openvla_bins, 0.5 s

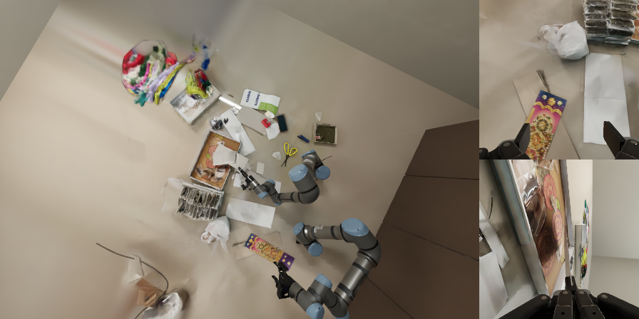R -2 79 1315, -64 -69 33, -21 -26 -94, 2. L 222 718 981, -47 -3 88, 13 -99 3, 88. Camera 1434, 0 -4 -100

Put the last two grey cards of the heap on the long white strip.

128 128 129 128 128 128 1 128 128 128 128 128 128 255
